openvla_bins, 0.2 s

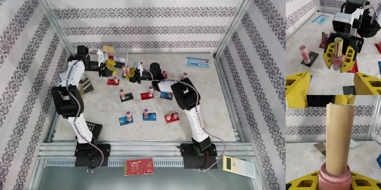R -97 -126 988, -100 -7 6, 9 -87 49, 23. L -167 -161 919, 93 -1 38, 22 83 -52, 50. Camera 957, -2 -50 -87

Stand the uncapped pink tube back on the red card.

128 128 128 128 128 128 0 145 127 142 131 129 128 136
